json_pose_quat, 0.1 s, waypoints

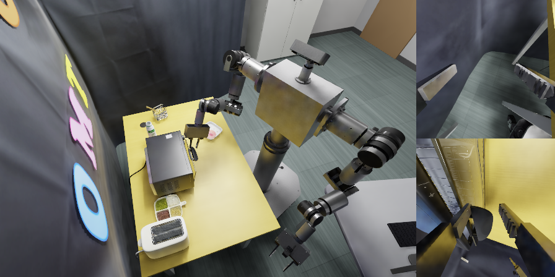R 442 -320 174, 41 17 -89, -87 36 -33, 37. L 500 446 72, 74 4 -67, 2 -100 -3, 78. Base. Camera 879 362 1283, -39 -48 -79, -77 63 0
{"right": {"position": [0.442, -0.320, 0.174], "rotation": [0.224, -0.564, 0.793, -0.049], "gripper": 0.037}, "left": {"position": [0.500, 0.446, 0.072], "rotation": [0.018, -0.913, -0.002, -0.408], "gripper": 0.078}, "base": [0.000, 0.000, 0.000]}

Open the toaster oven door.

{"right": {"position": [0.425, -0.314, 0.165], "rotation": [0.253, -0.566, 0.778, -0.099], "gripper": 0.036}, "left": {"position": [0.501, 0.445, 0.072], "rotation": [0.016, -0.913, -0.003, -0.407]}}
